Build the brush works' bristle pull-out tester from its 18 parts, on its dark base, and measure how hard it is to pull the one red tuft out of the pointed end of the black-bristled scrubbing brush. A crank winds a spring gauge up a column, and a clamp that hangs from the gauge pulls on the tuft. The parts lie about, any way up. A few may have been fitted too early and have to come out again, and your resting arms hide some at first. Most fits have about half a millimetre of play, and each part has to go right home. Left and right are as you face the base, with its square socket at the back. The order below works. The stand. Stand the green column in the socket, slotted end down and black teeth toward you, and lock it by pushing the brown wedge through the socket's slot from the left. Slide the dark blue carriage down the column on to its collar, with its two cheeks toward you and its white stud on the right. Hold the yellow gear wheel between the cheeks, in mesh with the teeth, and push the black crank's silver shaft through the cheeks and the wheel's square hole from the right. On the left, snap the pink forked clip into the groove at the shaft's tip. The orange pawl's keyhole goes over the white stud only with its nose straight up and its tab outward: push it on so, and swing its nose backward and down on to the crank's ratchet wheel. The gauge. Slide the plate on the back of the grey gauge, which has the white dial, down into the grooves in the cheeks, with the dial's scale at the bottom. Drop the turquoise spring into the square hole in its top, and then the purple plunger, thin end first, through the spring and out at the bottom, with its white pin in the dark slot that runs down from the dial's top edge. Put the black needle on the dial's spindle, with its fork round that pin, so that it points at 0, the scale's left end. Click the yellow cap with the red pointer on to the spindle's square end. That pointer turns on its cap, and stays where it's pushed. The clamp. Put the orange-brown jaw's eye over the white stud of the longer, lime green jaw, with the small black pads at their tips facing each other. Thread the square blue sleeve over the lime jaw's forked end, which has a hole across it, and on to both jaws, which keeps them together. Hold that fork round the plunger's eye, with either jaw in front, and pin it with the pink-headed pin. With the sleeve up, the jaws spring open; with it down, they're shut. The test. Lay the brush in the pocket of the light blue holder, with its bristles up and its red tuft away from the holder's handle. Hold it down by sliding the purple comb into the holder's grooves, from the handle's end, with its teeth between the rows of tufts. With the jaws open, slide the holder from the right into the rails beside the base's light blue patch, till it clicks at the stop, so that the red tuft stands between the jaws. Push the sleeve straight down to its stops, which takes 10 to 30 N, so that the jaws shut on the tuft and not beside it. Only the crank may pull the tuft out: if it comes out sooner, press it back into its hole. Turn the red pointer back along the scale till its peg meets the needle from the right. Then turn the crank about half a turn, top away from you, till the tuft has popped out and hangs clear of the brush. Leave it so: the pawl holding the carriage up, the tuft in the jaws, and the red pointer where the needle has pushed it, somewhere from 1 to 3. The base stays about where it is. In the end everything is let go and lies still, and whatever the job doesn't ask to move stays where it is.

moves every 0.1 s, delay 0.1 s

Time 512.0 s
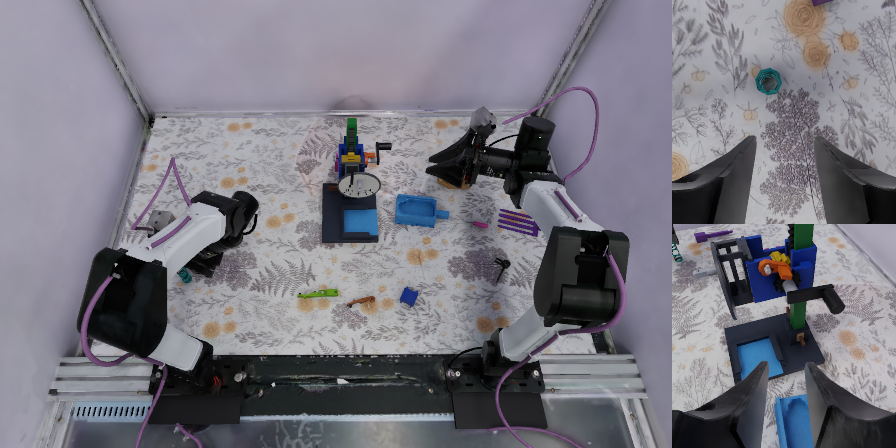C559 R548679398404507529529498596029 L420717357430570512515498599044

L487505492497497502500
L488506493497497502500
L490504494498498502500
L492501496
L493501495
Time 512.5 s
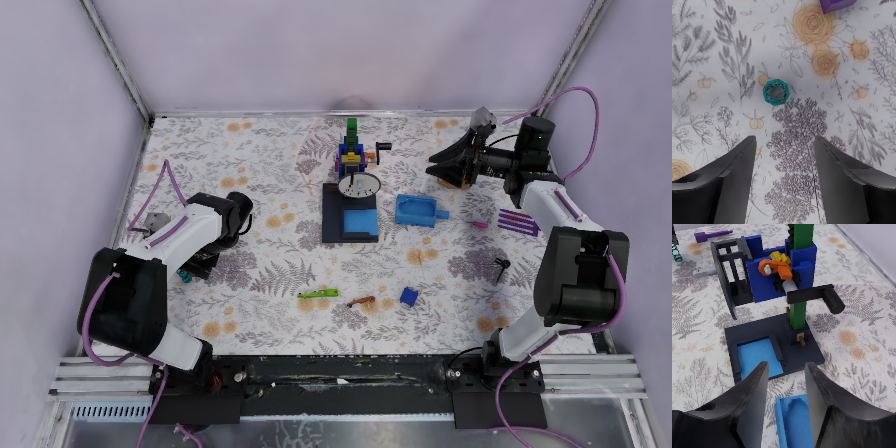C559 R548679398404507529529498596029 L418719357430571509513500599044

L493500495498498502500
L493500495498498502500
L493499495498498502500
L494499495
L496499495
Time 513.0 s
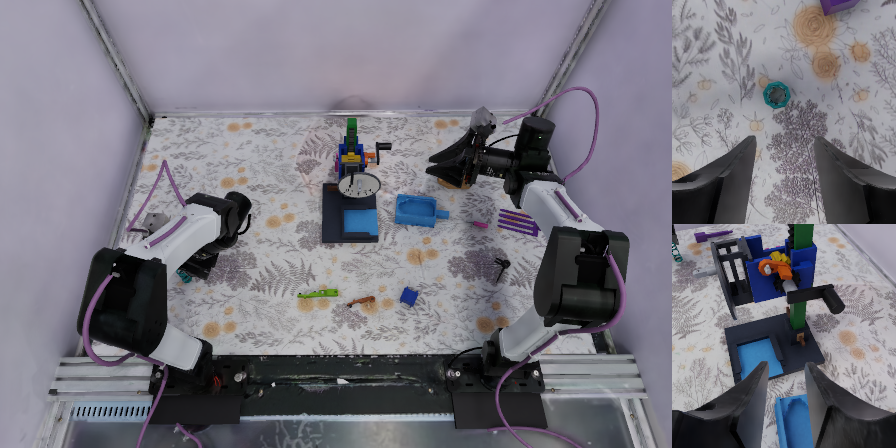C559 R548679398404507529529498596029 L417719357430571509513500599044

L497499496
L497499496
L497499498
L498499499
L498499500
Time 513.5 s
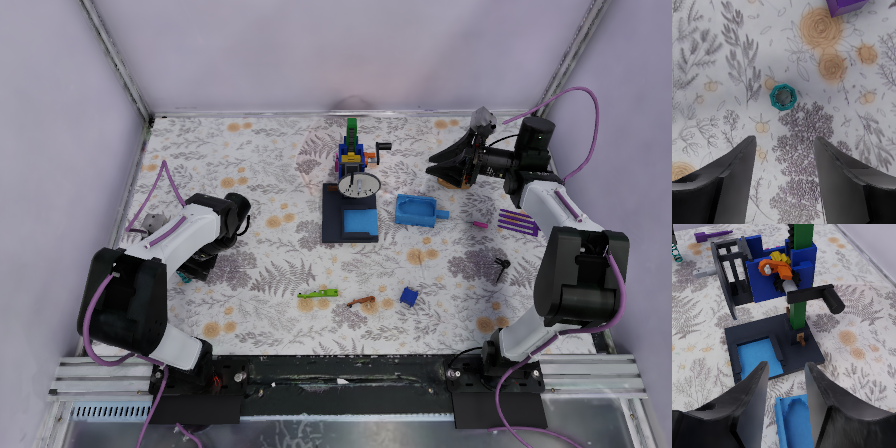C559 R548679398404507529529498596029 L416719355429570507512502599044

hold
hold
hold
hold
L496504502501494500500
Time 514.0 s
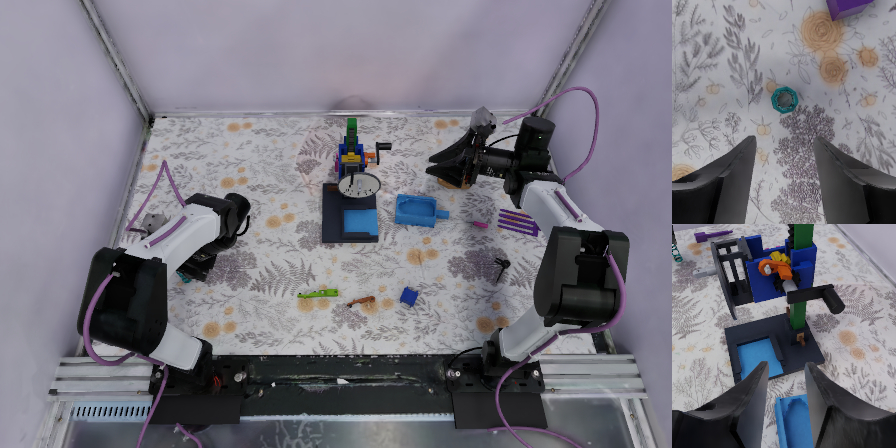C559 R548679398404507529529498596029 L416719355428570507512503599044

L491508503501487501500
L488512504502482501500
L488510507504480501500
L494503510506485500500
L496501510507491500500
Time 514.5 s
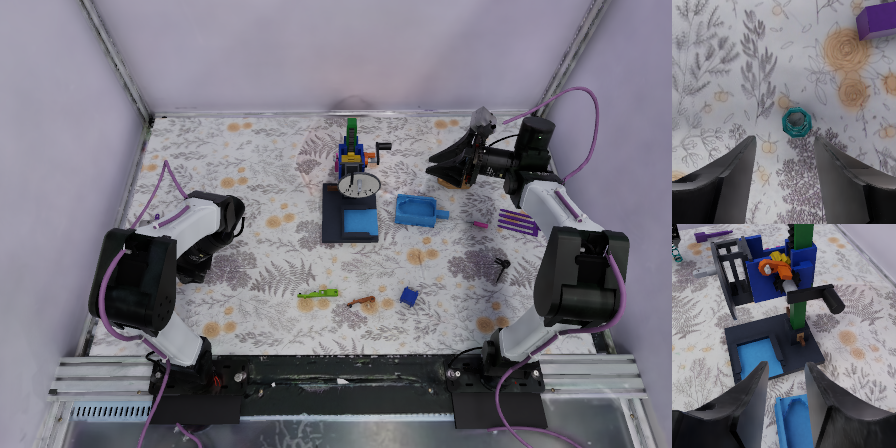C559 R548679398404507529529498596029 L412724354427567493497507600044

L497501507506495499500
L496503506505497499500
L495504505504498499500
L496506505504499499500
L496506505503500499500
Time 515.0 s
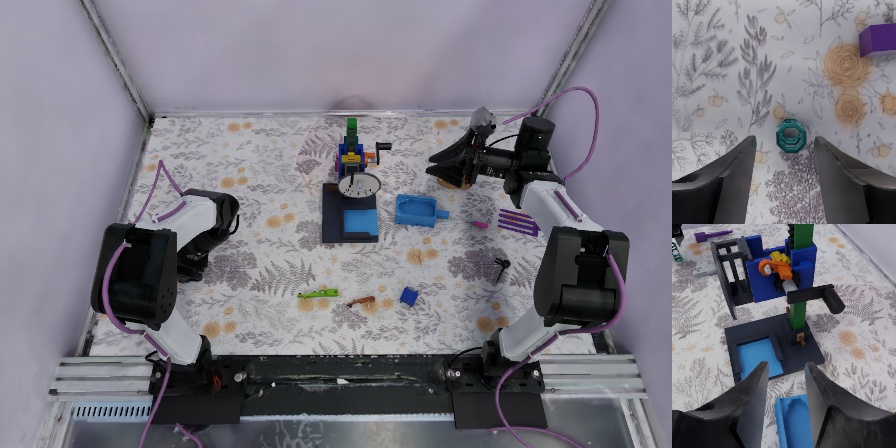C559 R548679398404507529529498596029 L409725354427567490490504599044

L497505506503501499500
L497504506503501499500
L499502506503501499500
L500501506503501499500
L501500506503501499500
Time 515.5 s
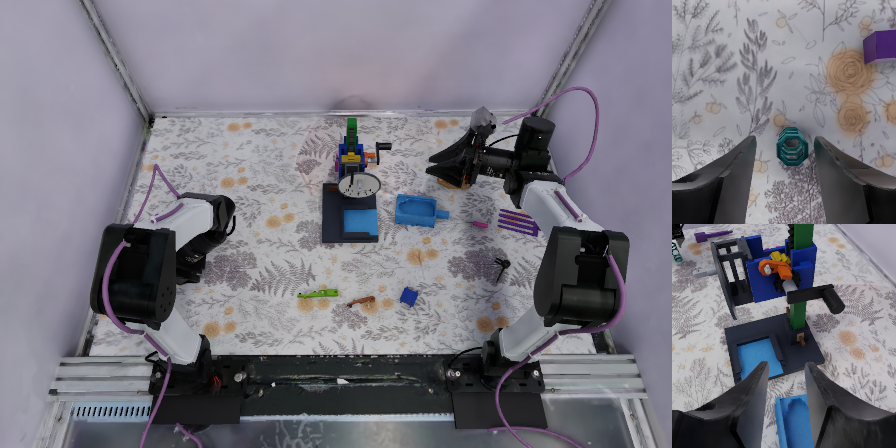C559 R548679398404507529529498596029 L408727354427568490490504599044

L501500506503501499500
L501500505503501499500
L501500504
L501499503
L501498502
